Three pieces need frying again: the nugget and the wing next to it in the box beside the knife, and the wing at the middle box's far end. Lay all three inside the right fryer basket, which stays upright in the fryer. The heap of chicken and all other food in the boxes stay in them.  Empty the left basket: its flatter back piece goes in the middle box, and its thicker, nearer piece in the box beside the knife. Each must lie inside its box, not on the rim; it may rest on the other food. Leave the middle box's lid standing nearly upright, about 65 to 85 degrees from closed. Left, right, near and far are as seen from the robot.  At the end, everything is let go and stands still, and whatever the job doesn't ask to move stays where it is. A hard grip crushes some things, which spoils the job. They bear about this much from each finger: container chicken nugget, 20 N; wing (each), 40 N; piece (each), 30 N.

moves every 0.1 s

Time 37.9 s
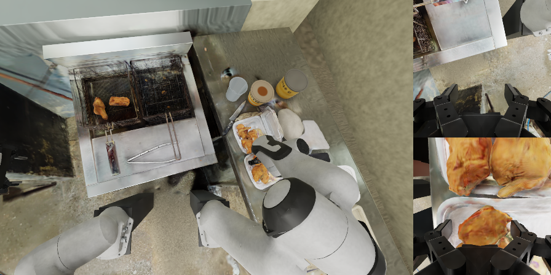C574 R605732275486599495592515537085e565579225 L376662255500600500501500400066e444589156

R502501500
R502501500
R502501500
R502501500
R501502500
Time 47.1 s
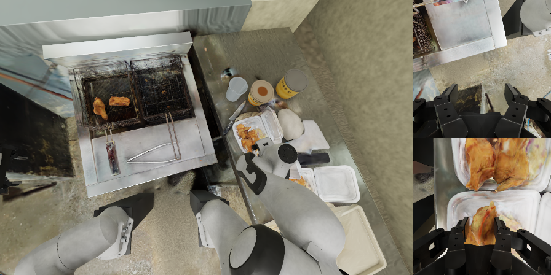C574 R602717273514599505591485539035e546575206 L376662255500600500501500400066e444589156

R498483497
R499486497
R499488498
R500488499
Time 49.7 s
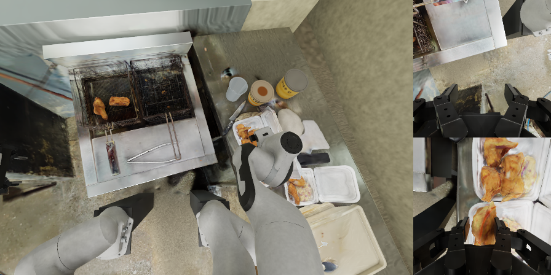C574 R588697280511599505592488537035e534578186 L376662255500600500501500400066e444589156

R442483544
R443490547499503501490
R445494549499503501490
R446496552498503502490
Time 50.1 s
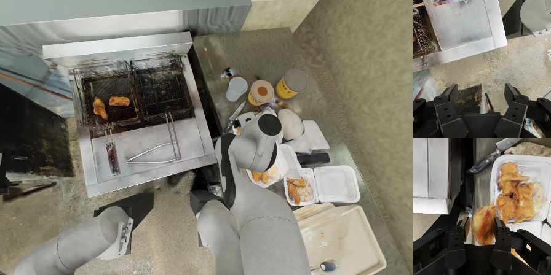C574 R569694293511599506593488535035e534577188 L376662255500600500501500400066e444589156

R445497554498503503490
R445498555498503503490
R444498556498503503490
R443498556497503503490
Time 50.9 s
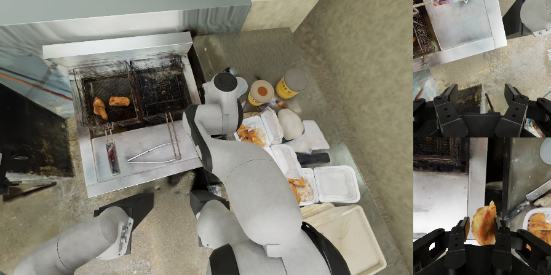C574 R535692319506600504594493532035e539575211 L376662255500600500501500400066e444589156

R442501553498502501490
R441501553498502501490
R440502553498503501490
R439503553498503501490
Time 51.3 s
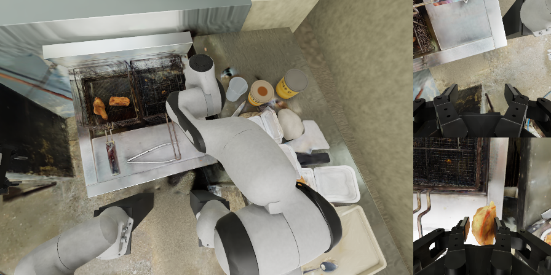C574 R515691331505600503595495531035e542578226 L376662255500600500501500400066e444589156

R439503553498503502490
R438504552498502502490
R437504552499502502490
R437504552499503501490
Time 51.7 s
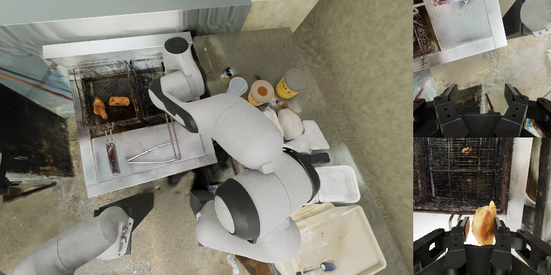C574 R493692344502600501596498529035e543586244 L376662255500600500501500400066e444589156

R436504552499503501490
R437509552499503501490
R439514553500503501490
R449531550500503500490
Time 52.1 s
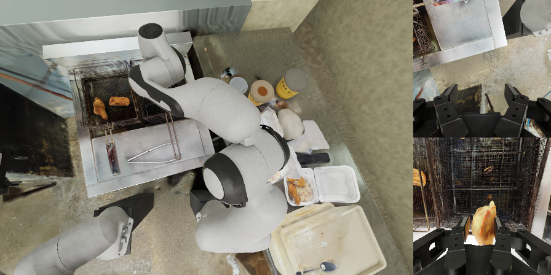C574 R474694352500600499596500528035e538595257 L376662255500600500501500400066e444589156

R457546546500503500490
R474562537
R487571530
R497574526502502499490
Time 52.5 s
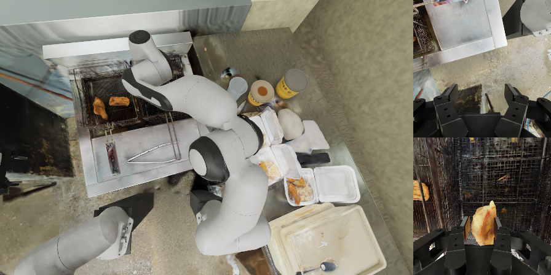C574 R463714358500600496596501526035e530611270 L376662255500600500501500400066e444589156

R502573523504502500490
R502561521505501500490
R502549520505501500490
R501532519505501500490
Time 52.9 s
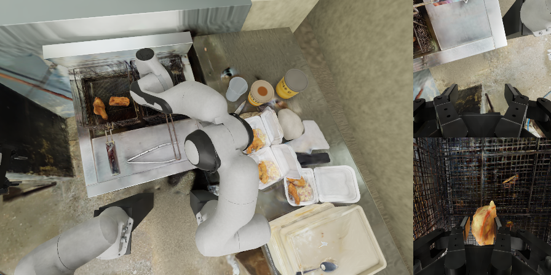C574 R463733359500600496597501526035e528620275 L376662255500600500501500400066e444589156

R500519519505501500490
R501509519505501500490
R501508519505500500490
R501508518505500500523
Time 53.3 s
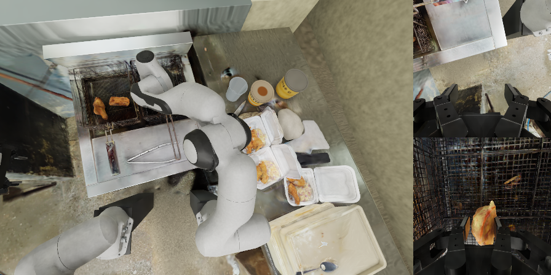C574 R463737359500600496597501525035e528623276 L376662255500600500501500400066e444589156

R501508518505500500523
R501508518505500500522
R502506518504500500514
R503502518504501500506
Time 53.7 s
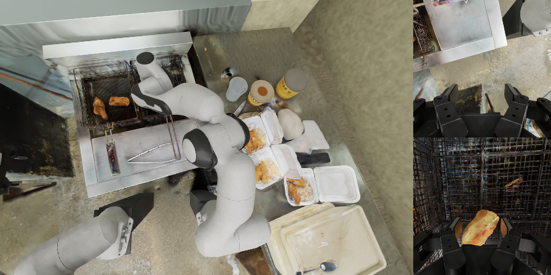C574 R462739361500600497597501526058e527624276 L376662255500600500501500400066e444589156

R503499515504501500500
R502498510
R500498504
hold
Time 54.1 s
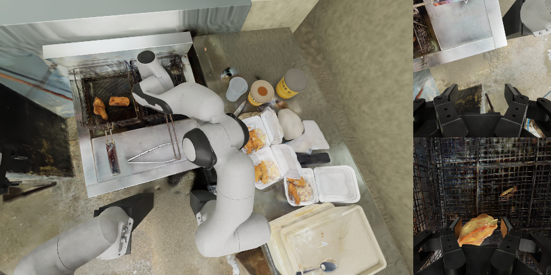C574 R463739364500600500597500525058e527625277 L376662255500600500501500400066e444589156

hold
R500500498
R500500498
R500500498
R500500498
R500500498
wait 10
R501485500
R501472500
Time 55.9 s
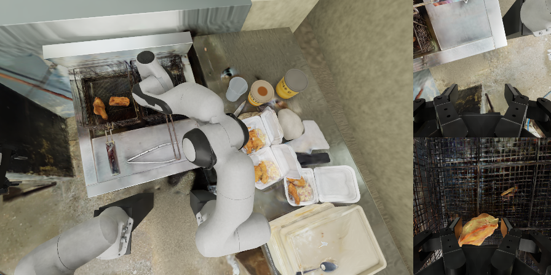C574 R463738364500600501597500525058e527625277 L376662255500600500501500400066e444589156

R501452500500506500500
R502437498499513501500
R502431494498526501500
R503431491497535501500
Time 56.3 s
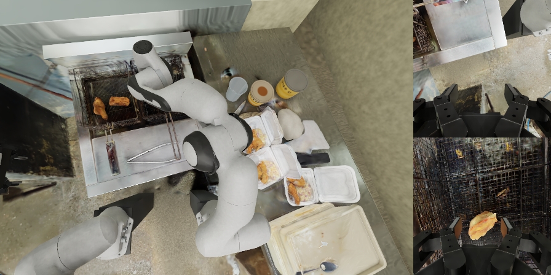C574 R461723366499600503600501509058e527618273 L376662255500600500501500400066e444589156

R498441488497541501500
R492451486497544501500
R482463484497545501512
R473472483496545501512
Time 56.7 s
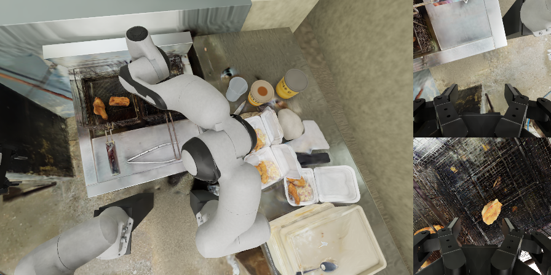C574 R458708365497600503594504465065e526611269 L376662255500600500501500400066e444589156

R463482482496545502509
R455488483496546502500
R449493485497546502500
R445496486497546502500
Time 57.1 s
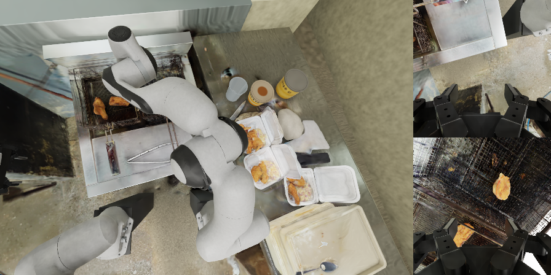C574 R445705359496600504567505426070e519611265 L376662255500600500501500400066e444589156

R443499489496546502500
R442503490496546503500
R444511493496544503500
R447518495496541503500
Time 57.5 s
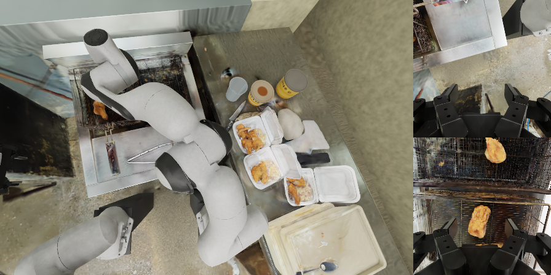C574 R428705354495600505527506404070e509616264 L376662255500600500501500400066e444589156

R456527498496528502500
R464533500497516502500
R475530503497508501500
R483524505498504501500
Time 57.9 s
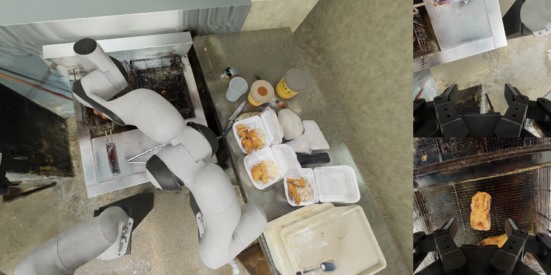C574 R419714352496600504509504401070e502624264 L376662255500600500501500400066e444589156

R488515506498502501500
R491508505
R493503504
R494500502
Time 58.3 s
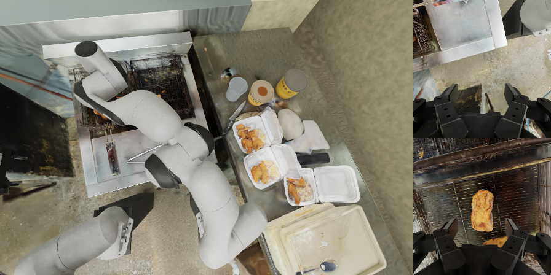C574 R417717353495600504508504400070e501628265 L376662255500600500501500400066e444589156

R495500501
R495500501
R495500501
R496500501
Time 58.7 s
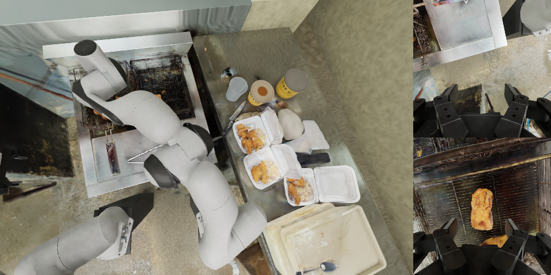C574 R417717353495600503508503400070e500630265 L376662255500600500501500400066e444589156

R498499502
hold
hold
hold
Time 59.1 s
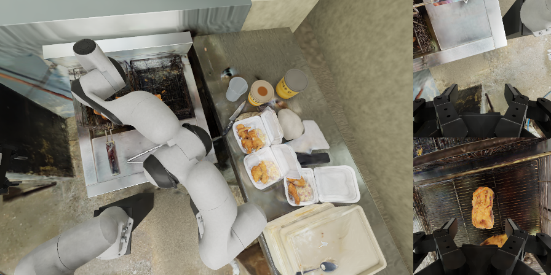C574 R416717354495600503507503400070e499631265 L376662255500600500501500400066e444589156

hold
hold
hold
hold
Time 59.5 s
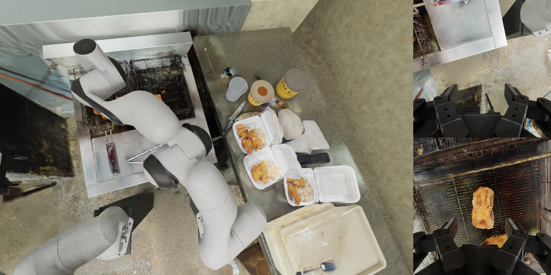C574 R416717354495600503508503400070e499631265 L376662255500600500501500400066e444589156

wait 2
R500512499500500502500
R498523499
R496539499500500504500
R494551500500500506500
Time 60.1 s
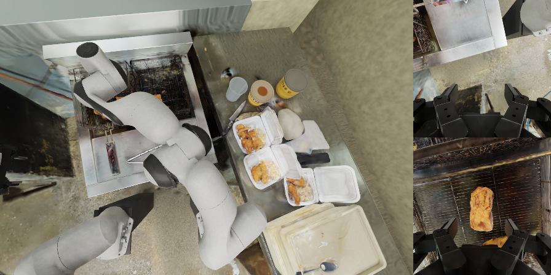C574 R415723353494600502508502400070e499633266 L376662255500600500501500400066e444589156

R494551501500500505500
R495547502501500504500
R494537503501500503500
R492530504501500503500
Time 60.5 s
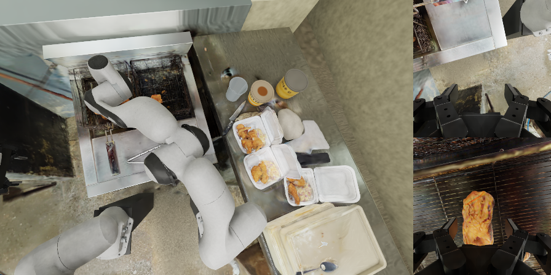C574 R415738352492600500508501400070e499640268 L376662255500600500501500400066e444589156

R492521505502500503500
R491516506502500503500
R491511505502500503500
R491508505502500502500
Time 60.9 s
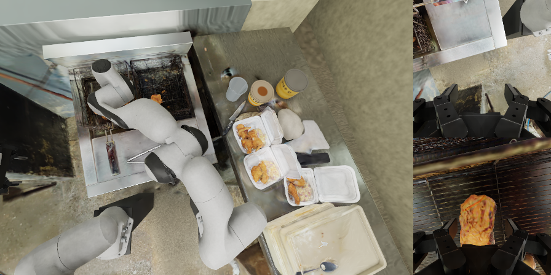C574 R415743353491600500508501400070e498644268 L376662255500600500501500400066e444589156

R491504504502500502500
R491502504502500502500
R492501503
R493501503
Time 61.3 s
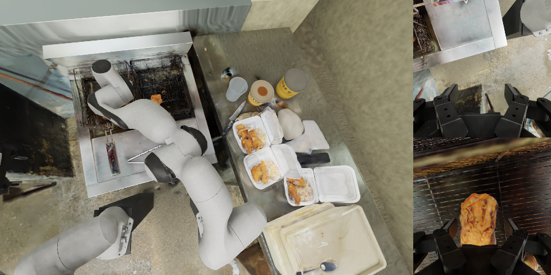C574 R415743353491600501509501400070e498645268 L376662255500600500501500400066e444589156

R494501503
R494501503
R494501502
R495501502
